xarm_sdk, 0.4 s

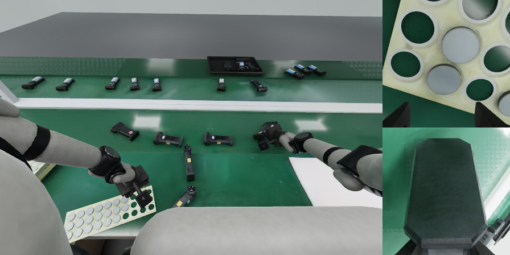R 618 -354 37, 77 14 -63, 49 50 71, 28. L 316 262 41, 2 -1 -100, -64 76 -2, 43. Base. Camera 67 62 649, 69 -1 -72, -1 -100 1
right.set_servo_cartesian([617.8, -354.2, 36.7, 131.4, 18.5, 115.9])
right.set_gripper_position(265)
left.set_servo_cartesian([315.6, 262.0, 40.7, -178.8, 0.2, -139.9])
left.set_gripper_position(411)
base.move(0.0, 0.0, 0.0)

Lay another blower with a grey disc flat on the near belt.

right.set_servo_cartesian([615.4, -347.2, 32.6, 131.5, 17.7, 116.5])
right.set_gripper_position(0)
left.set_servo_cartesian([313.0, 263.6, 39.4, -179.3, 0.2, -140.0])
left.set_gripper_position(406)
